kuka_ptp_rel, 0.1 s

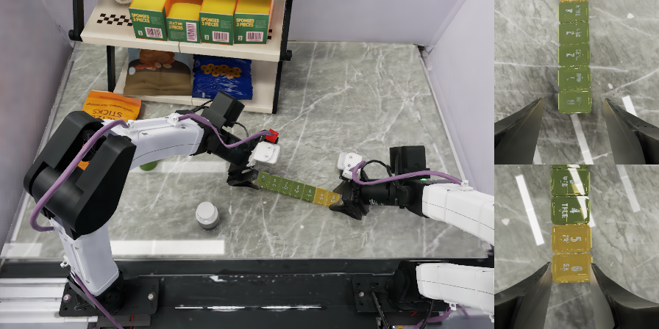R joints 0 78 22 -10 -50 -57, 218 -194 33, 25 77 -58, 95 -32 -1, 41. L joints -36 111 66 -19 51 62, 272 -21 63, -22 -80 -56, -95 31 -6, 66. Camera -52 32 755, 45 -2 -89, -1 -100 2

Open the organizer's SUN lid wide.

R: GRIP(35.9)
L: PTP_REL {A1 -0.07, A2 0.73, A3 0.35, A4 -0.17, A5 -0.13, A6 -0.06}
L: GRIP(66.3)
